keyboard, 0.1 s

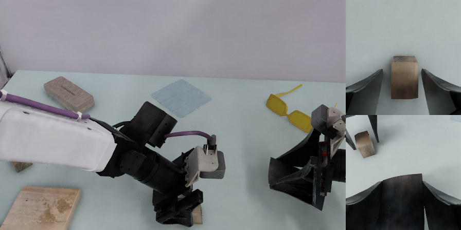R 214 468 362, -89 26 37, 39 1 92, 61. L 39 532 324, 73 68 -1, -1 -1 -100, 61. Camera 565, 1 67 75, 100 -1 0

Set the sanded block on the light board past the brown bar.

R> x18 L> a1 f1 s3
